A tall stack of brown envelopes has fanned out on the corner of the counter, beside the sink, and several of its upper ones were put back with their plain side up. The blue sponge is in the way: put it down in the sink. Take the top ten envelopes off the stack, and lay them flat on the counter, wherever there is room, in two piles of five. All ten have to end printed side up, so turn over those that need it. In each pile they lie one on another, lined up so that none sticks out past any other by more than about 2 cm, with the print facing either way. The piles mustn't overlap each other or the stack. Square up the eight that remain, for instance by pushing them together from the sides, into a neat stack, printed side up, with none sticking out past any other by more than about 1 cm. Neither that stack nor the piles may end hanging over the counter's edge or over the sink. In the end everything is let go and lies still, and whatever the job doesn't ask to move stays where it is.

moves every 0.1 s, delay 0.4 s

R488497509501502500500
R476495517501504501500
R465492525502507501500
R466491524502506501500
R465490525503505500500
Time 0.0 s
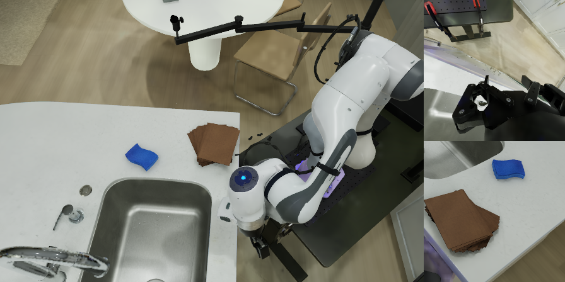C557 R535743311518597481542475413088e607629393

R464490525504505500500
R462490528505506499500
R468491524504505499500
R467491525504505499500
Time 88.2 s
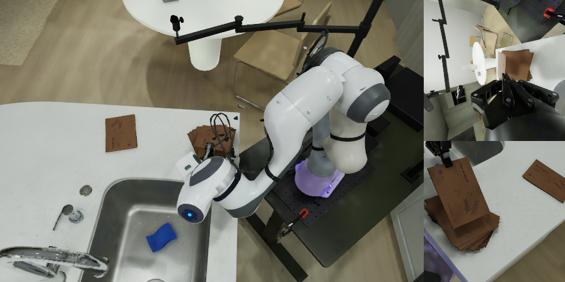C557 R502723390516549586492587451002e584634381

R499501498
R499501499
hold
hold
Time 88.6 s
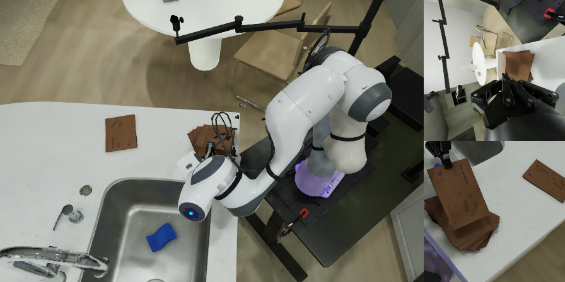C557 R503723390516549585492587451002e584633381

hold
hold
hold
R485501504500499500498
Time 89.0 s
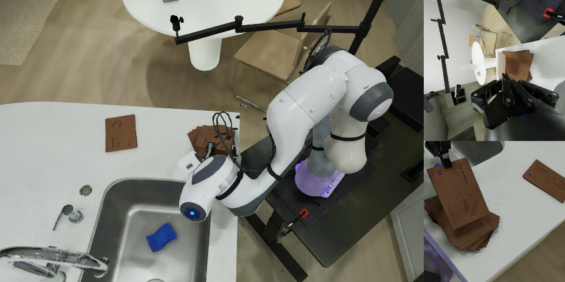C557 R503723390516550585492587451002e585633381

R470501508500497501498
R456500512501495500498
R460499511502496499498
R455500512502495499498
R450501512502494499498
R443500513503493499498
R454499511503495498498
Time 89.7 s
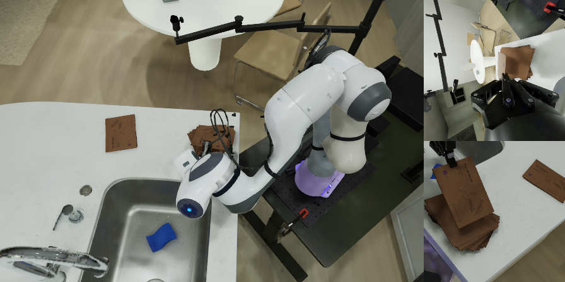C557 R498723392513552585491586449002e584634381

R452500511503495498498
R449500511503494498498
R443500513503493499498
R454500511503494498498
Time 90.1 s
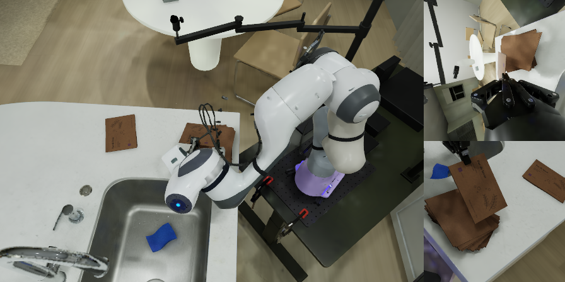C557 R487723395509552585493585448002e579635382

R453500512503494498498
R450500512503494498498
R444499513503493499498
R454500511503495499498
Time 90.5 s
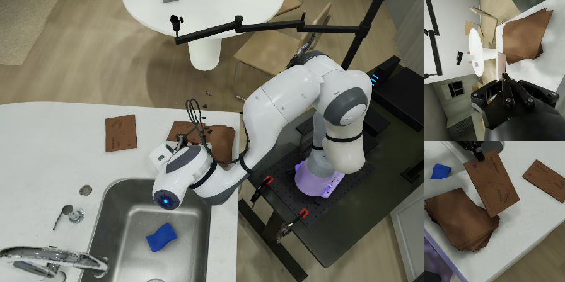C557 R476723398505552585495585448002e573638382

R452501512503495499498
R449501512503494498498
R443501514504493499498
R454501512504495499498
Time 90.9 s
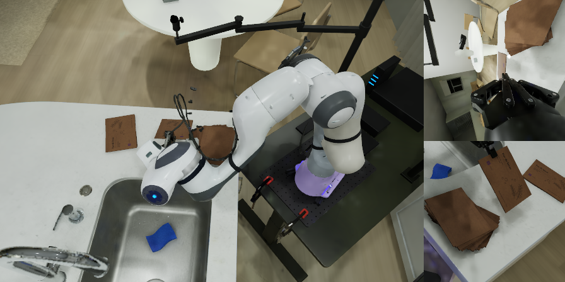C557 R464723401501553585498585447002e567641382

R452502512504495499498
R449502512504494498498
R443501513504493498498
R454501512504494498498
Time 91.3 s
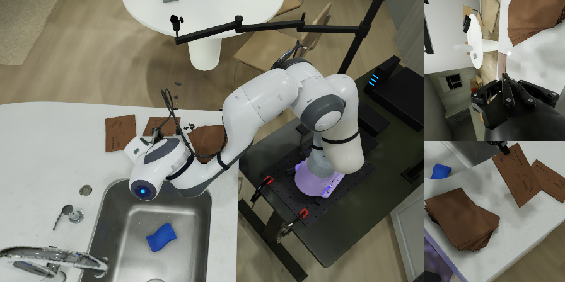C557 R454723404497553585500585447002e562644382

R452502513504495499498
R450502513504494499498
R444501514504493499498
R454501511504495499498
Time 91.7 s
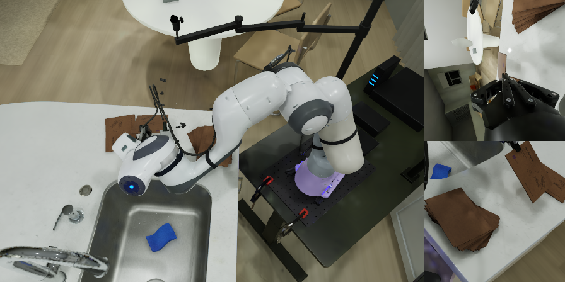C557 R443723407493553585503585447002e556649382

R452502512504495499498
R449502512504494499498
R443502513505493499498
R455502511505495499498
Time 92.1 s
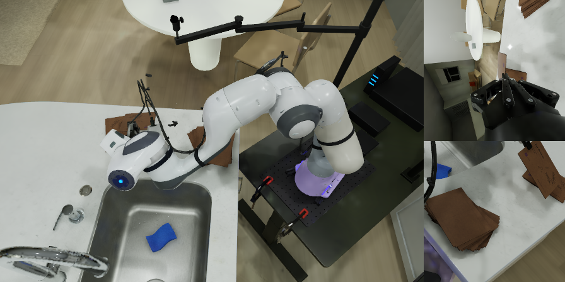C557 R432723410489553584505585447002e551654383

R457503511505496499498
R457503510505497499498
R460506509505498499498
R465511508505498499498
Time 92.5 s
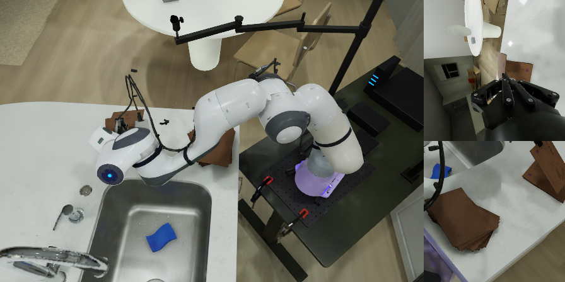C557 R421723413485553583507585447002e545660383

R475519506505499499498
R483523503505499499498
R488525502505499499498
R490524501505499499498
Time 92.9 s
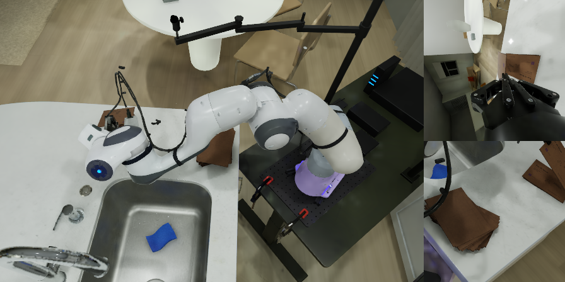C557 R412723415483553583508584447002e539668383

R491524501505499500498
R492524501505499500498
R493525501505499501498
R493526500505499501498
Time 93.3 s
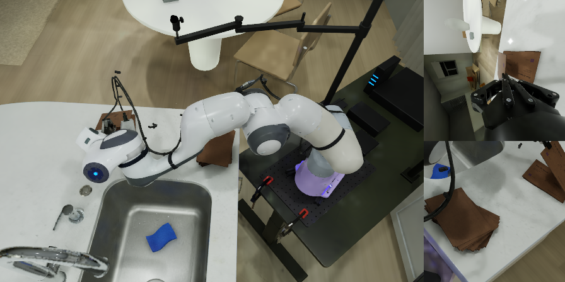C557 R409730416484554583509584447002e536675383

R496529497506499501498
R499531494506499501498
R499525494506499501498
R501530493504500501498
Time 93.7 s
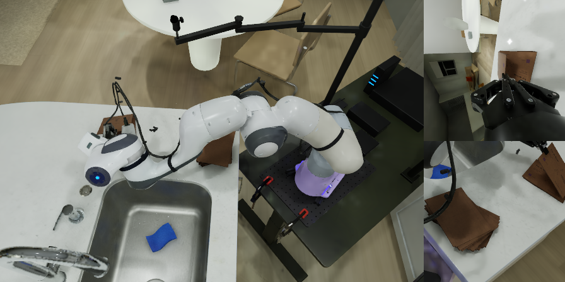C557 R408737416484554582510584447002e535677382

R502533493503500500498
R503535493
R503534494
R503530496
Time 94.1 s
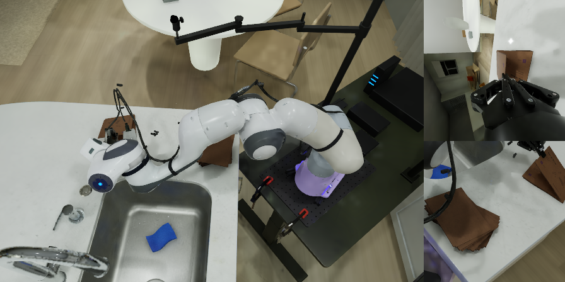C557 R408741415483552584510585449002e534680381

R503528498
R503526499
R503526499
R503527499
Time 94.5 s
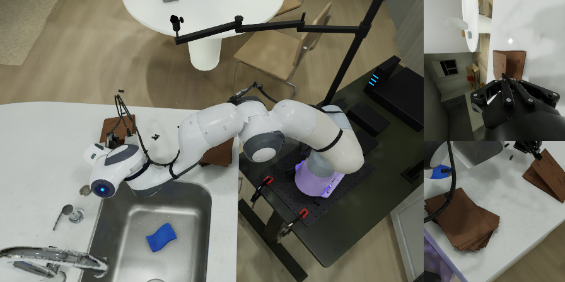C557 R408746413483552584510585449004e533681381

R503528500503500500495
R503525500503500500495
R502522501503500500495
R502519502503500501495
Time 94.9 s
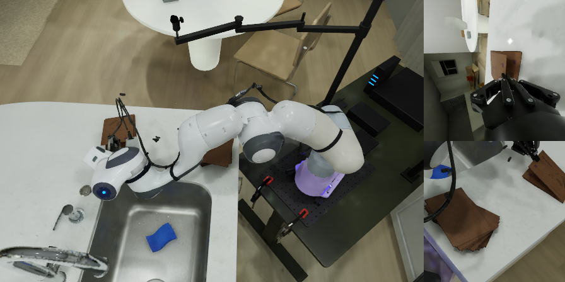C557 R409748412483552584510585449005e533681380

R501517502503500501495
R501517502503500501495
R501517502
R501515502
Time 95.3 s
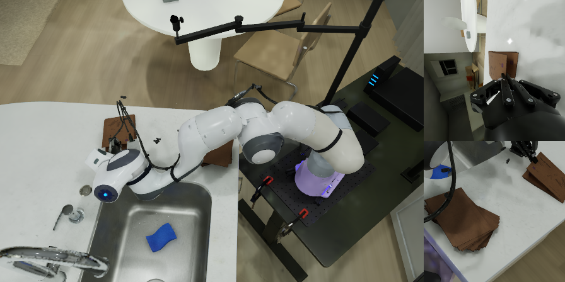C557 R409751411483552584510585449006e533682380

R500511501
R500505501
hold
R499496499
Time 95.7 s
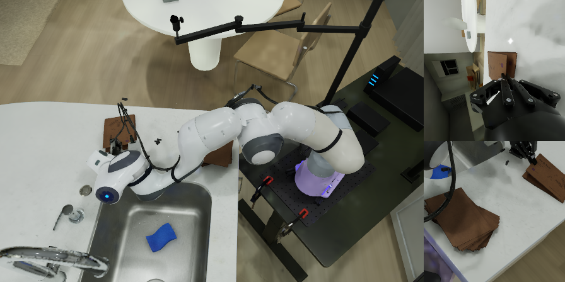C557 R410753412483551584510586450006e533683380

R499496499
R499496499
R499496499
R499496499
